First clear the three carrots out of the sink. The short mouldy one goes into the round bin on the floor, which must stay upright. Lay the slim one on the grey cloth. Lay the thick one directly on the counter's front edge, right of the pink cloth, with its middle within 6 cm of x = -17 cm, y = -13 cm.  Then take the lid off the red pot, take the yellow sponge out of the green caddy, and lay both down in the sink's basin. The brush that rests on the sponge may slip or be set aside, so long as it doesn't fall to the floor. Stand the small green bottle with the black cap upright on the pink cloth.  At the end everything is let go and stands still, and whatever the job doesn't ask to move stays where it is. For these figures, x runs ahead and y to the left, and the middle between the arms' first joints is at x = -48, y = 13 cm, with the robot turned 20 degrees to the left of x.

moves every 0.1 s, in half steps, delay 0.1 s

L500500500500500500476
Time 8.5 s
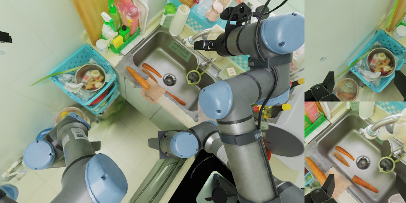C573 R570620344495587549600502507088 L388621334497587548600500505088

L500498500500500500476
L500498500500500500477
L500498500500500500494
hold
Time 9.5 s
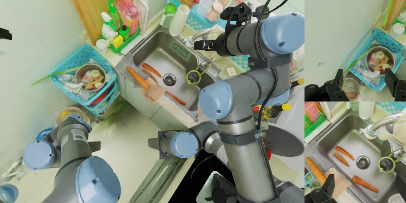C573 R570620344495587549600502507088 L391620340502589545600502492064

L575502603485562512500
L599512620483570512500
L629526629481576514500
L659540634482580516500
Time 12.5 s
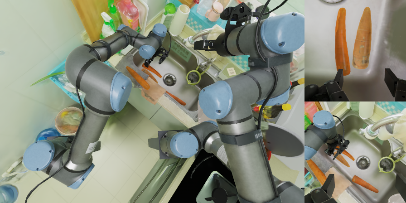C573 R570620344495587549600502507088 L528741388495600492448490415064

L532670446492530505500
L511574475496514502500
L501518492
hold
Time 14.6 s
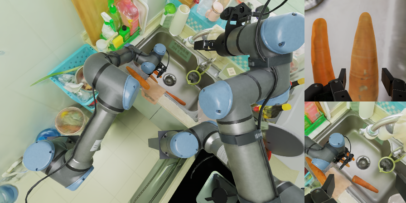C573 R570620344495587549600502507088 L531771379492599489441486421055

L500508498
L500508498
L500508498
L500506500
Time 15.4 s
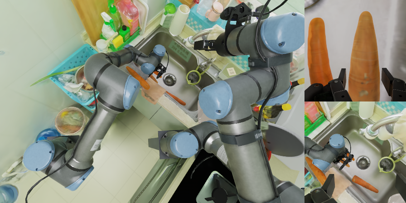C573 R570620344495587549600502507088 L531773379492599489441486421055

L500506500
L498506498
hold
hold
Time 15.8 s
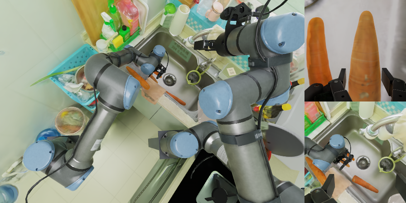C573 R570620344495587549600502507088 L531774379492599489441486421055

hold
hold
hold
L500500500500500500460
L500500502500500500460
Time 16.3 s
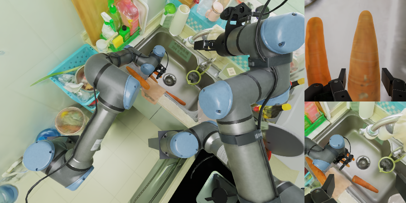C573 R570620344495587549600502507088 L531774379492599489441486421054

L502498502500500500460
L500498500500500500460
L500500500500500500460
L500500500500500500460
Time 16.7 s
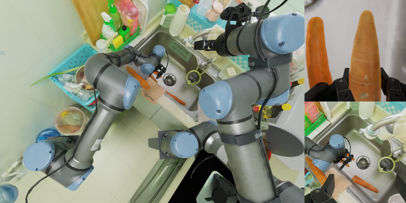C573 R570620344495587549600502507088 L531774379492599489441486421045

L502486502
L500474500
L500476500
L500474500
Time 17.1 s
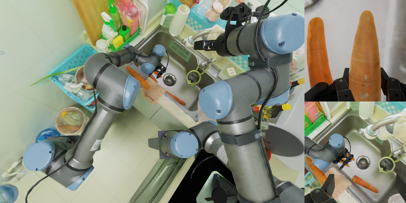C573 R570620344495587549600502507088 L531771379492599489441486421045

L502472500
L502474500
L500474500
L500472500
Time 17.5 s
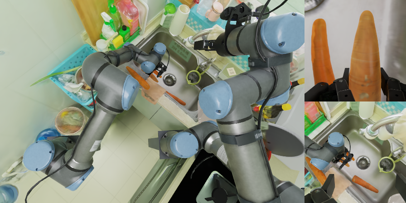C573 R570620344495587549600502507088 L531767379492599489441486421045

L500474500
L502486502
L500496500
hold
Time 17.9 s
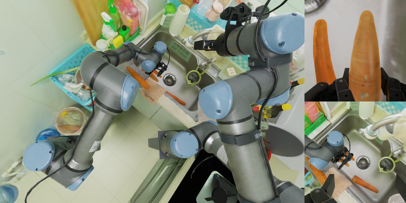C573 R570620344495587549600502507088 L531764379492599489441486421045

hold
hold
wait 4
L504484504500498498490
L513440509503490490490
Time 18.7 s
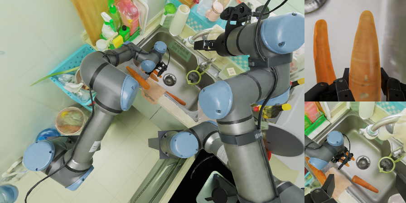C573 R570620344495587549600502507088 L531764379492599489441486421045

L524376514506478477490
L532312515508466465490
L533266509507460457490
L530236497507458451490
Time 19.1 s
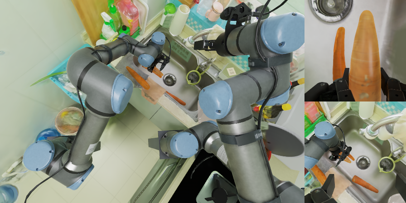C573 R570620344495587549600502507088 L537728381516598494458502409045

L522222482506458447490
L512226464504462447490
L505246451503468449490
L498282446501474458490
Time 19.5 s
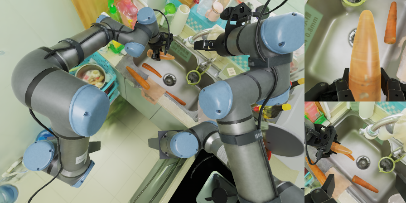C573 R570620344495587549600502507088 L539685376544590503480513403045

L495332452500480466490
L494396466500488480490
L497456486499496490490
L500490496
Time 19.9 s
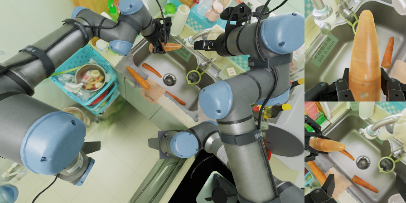C573 R570620344495587549600502507088 L539661369558581508491516402045

hold
hold
hold
L481506506498496502490
L429516518497486508490
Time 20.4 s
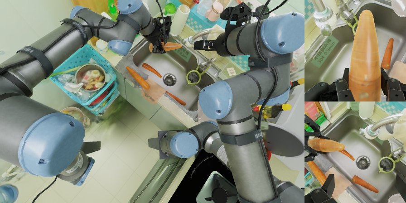C573 R570620344495587549600502507088 L537662369557582508492515401045

L350530528496470517490
L274544528492454523490
L212560511489440529490
L301542501492460519490
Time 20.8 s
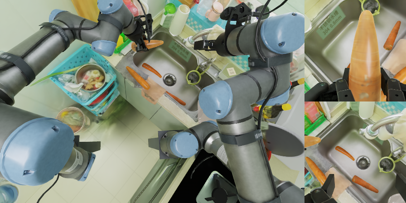C573 R570620344495587549600502507088 L502669373544588517515511402045

L280550473490454523490
L240566439485444528490
L271558442486448524490
L281562413484448524490
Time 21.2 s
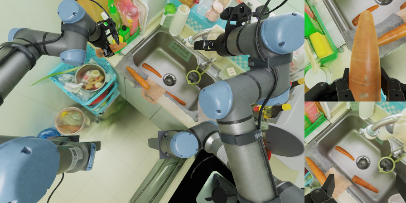C573 R570620344495587549600502507088 L458680365522595520544509411045

L271578370481442526490
L296570381482448524490
L332568363482450522490
L344578336480446522490
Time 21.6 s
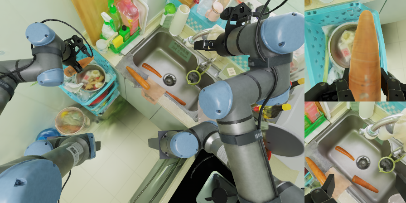C573 R570620344495587549600502507088 L427690346505599515567508426045

L364568354482454520490
L398562360482460516490
L418564352480458516490
L407582313476448519490
